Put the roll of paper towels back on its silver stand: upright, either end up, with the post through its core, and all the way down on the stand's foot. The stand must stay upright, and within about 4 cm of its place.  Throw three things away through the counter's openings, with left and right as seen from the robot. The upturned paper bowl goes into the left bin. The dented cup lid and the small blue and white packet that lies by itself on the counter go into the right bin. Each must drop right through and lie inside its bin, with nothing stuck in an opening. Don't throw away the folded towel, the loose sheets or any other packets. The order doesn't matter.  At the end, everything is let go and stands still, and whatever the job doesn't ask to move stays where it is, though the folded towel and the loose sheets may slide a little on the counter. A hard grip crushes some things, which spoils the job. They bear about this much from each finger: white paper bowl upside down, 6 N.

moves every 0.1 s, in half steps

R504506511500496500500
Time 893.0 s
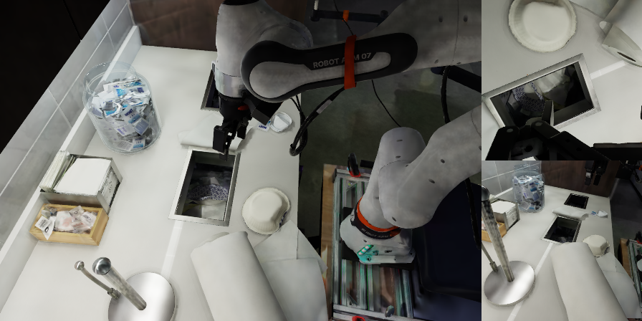C553 R494659376494598483456482412088e614579357

R511510520502492500500
R526526553504480501500
R540540581506468499500
R557558614506456499500
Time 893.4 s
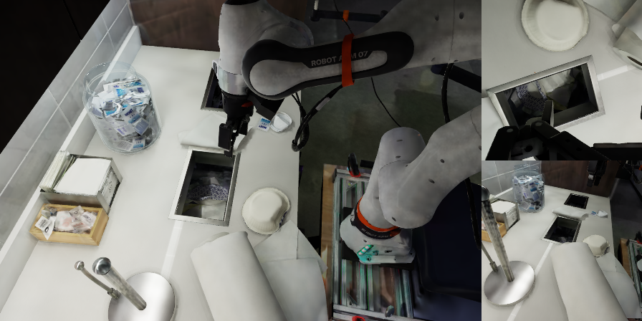C553 R497662383496599484464483408088e613579358

R568568636508448499500
R574576647508444501500
R574578649510442502500
R574578647510440504500
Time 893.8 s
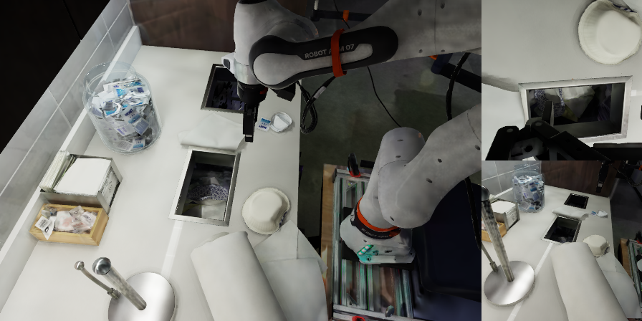C553 R508673404500599487490487401088e612578361

R572578645510438504500
R572576645510438504500
R572576645512438504500
R572576647512438504500
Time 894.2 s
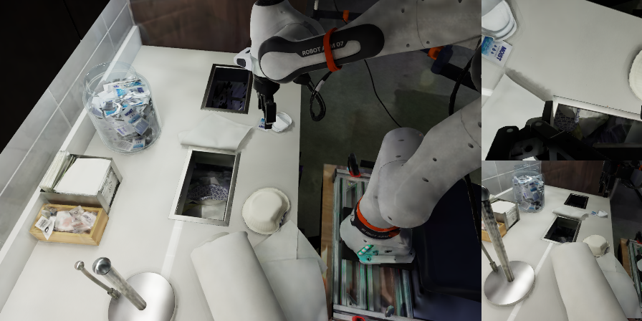C553 R518683426502600491520491402088e608578365

R572576647512438504500
R572576647510438504500
R572578647510438504500
R567570638510442504500
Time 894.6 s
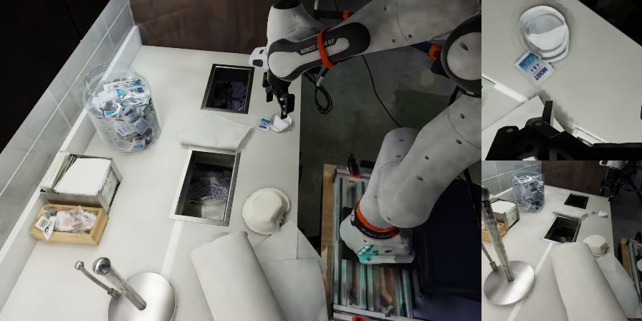C553 R529695446500600496548496412088e602577370

R560560631510448502500
R541542602508460501500
R522528576506470501500
R505514547504482501500
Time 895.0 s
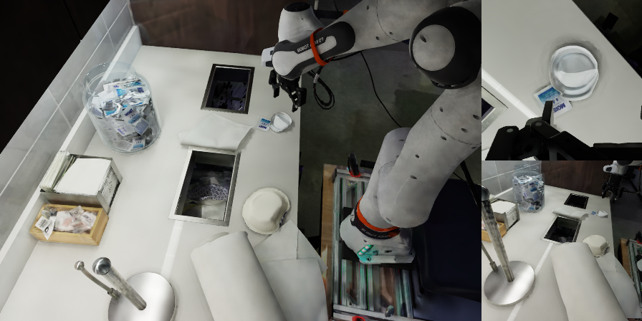C553 R537702460501600499564499423088e594578374

R496506528502490502500
R494500515500494502500
R492498511
R493496509
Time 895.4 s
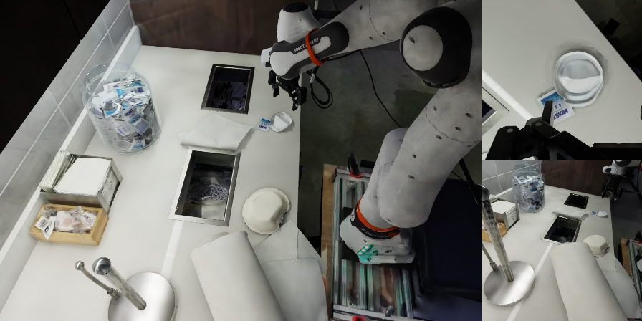C553 R537703462502600500567499425088e591578375

R493496507
R495496505
R499498504
hold
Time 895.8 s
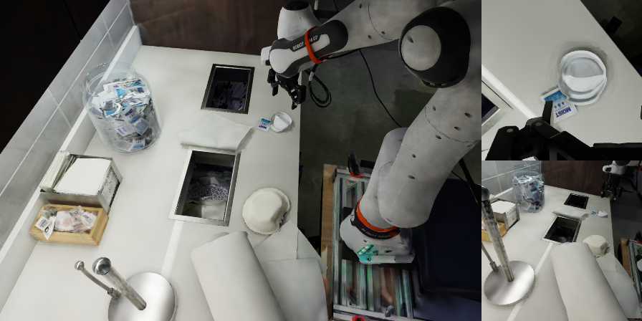C553 R537702463500600500567500426088e591578376

hold
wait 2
R498510500
R500522500
R500552502502502500500
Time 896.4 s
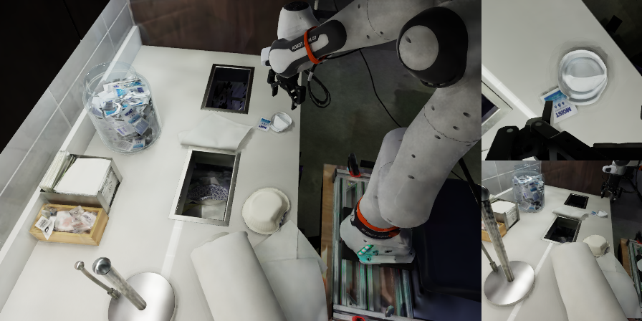C553 R536703463500600499567500426088e589578376

R499580504
R502606500500504500500
R504620501
R508610501
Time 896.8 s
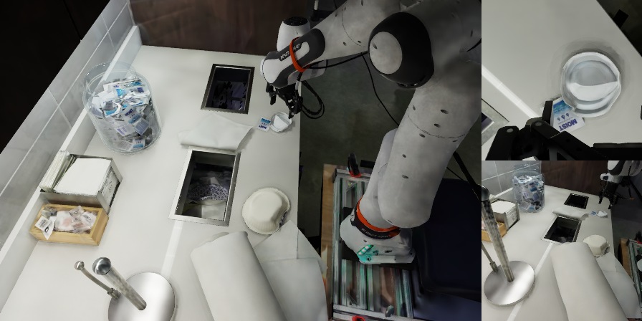C553 R536716464498600499565501424088e578580379

R508596501
R504574499
R502556498
R502534498
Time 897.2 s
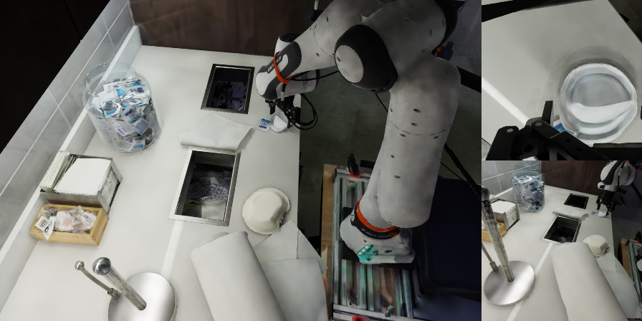C553 R536727464500600500566500424088e566584382

R502516498
R500504500
hold
R498500498500500502460
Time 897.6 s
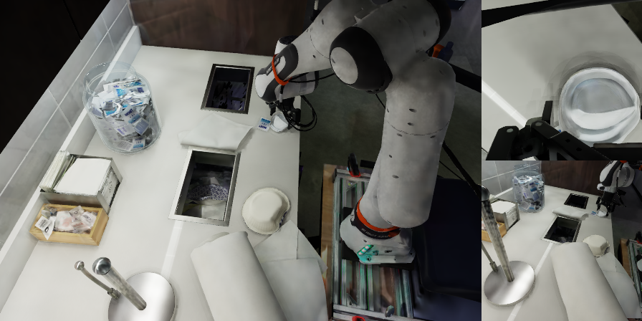C553 R537729464501600500566500425087e565585382

R498500498500500502460
R499500496500500502460
R499498496500500502460
R499498496500500502460
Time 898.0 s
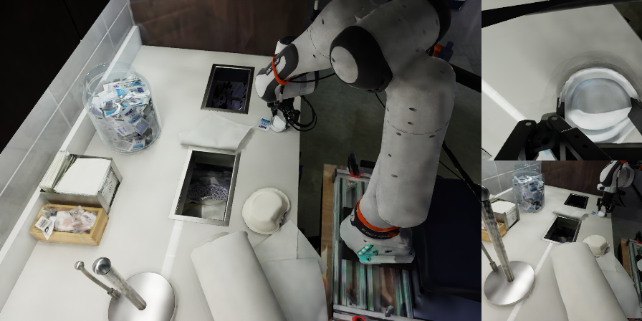C553 R536729464500600500565500424066e565585383

R499498496500500502460
R499498496500500502460
R499498496500500500460
R501498496
R501498496
R501498496
R501498496
R503500494
R503500494
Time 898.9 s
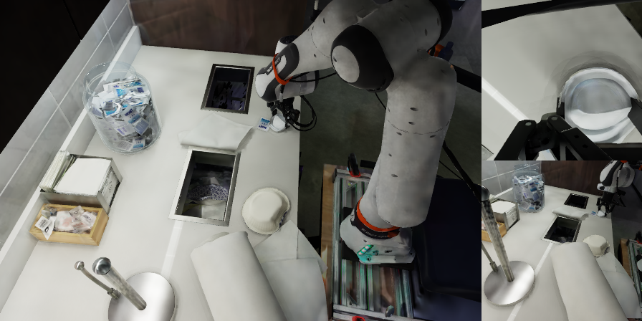C553 R536729464500600500566500424066e566585383

R503500496
hold
hold
hold
hold
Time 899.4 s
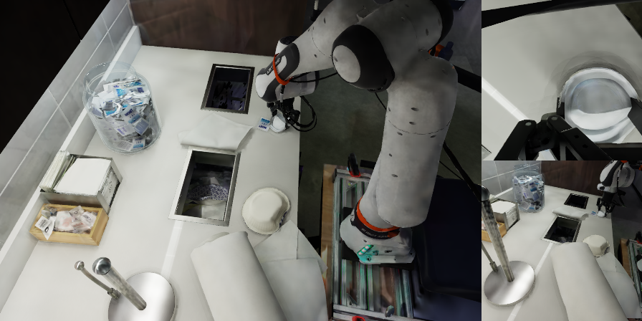C553 R536729463500600500566500425066e566585383

R502484500
R502468500
R493440507
R484418512
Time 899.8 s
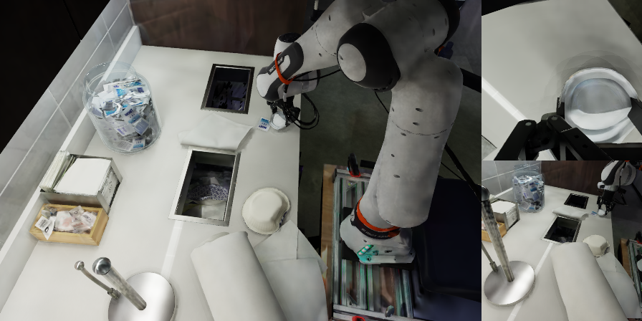C553 R536725464501600501566501425066e568584382

R451430539498500502490
R420448568
R396478597496498499490
R377504614
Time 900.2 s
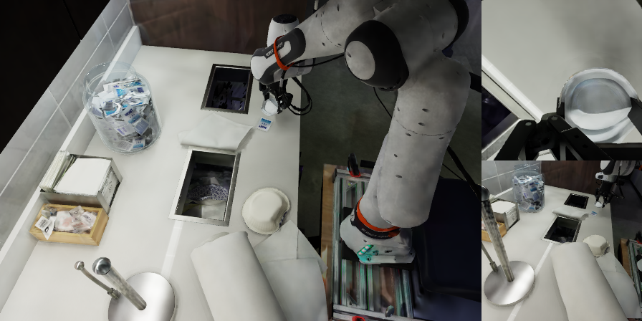C553 R526714472497600502566504425066e569584382

R367528627495496493490
R364546632495494493490
R361554634495492493490
R359556634495492495490
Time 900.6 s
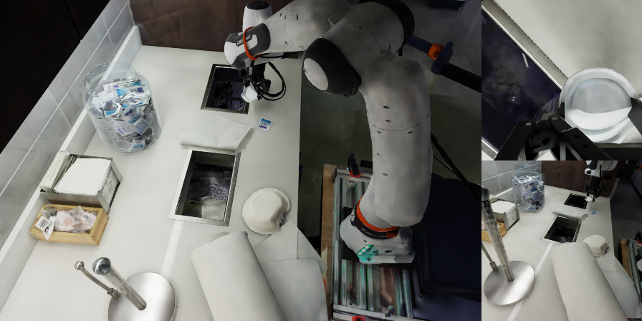C553 R508714489498600503567503426066e553594390

R370552621492492497490
R380550609492492497490
R404548582492494499490
R422546559492496501490
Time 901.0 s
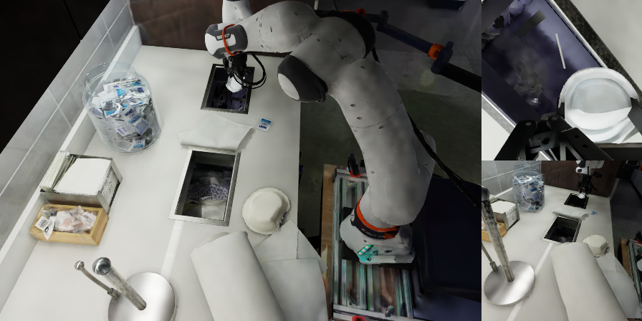C553 R495715503500600504569503428066e544608400

R444544534490498500522
R459540514489500502522
R469536503489500502522
R474536496491500503516
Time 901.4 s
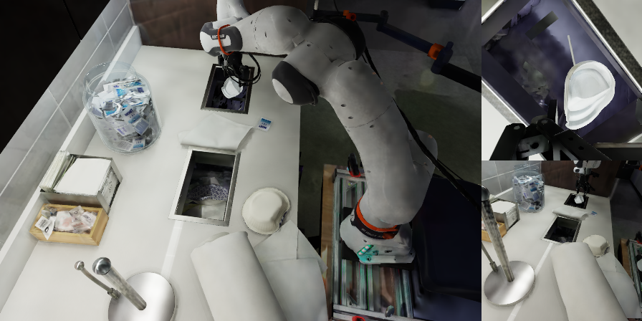C553 R492716507501600504570502429084e541613403

R477534492491500503507
R477536490489502502500
R481532493491500503500
R488522500
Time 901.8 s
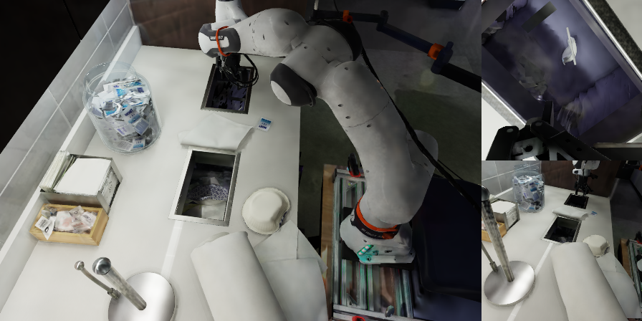C553 R489720506500600500570500428088e541616405

R493510503
hold
R498494500
R500492498
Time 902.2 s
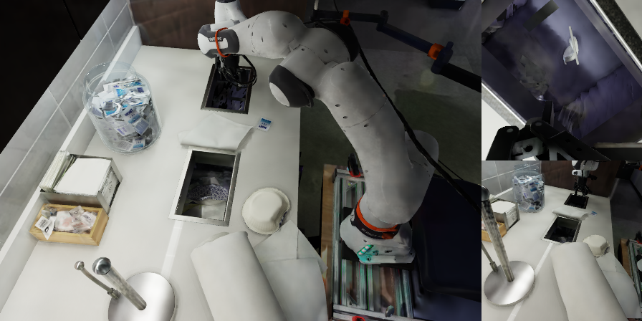C553 R488721507500600500570500428088e540618406

R501494496
R503498496
R505498495
R505498495
R505498495
R505498495
R505498495
R505498495
R505498495
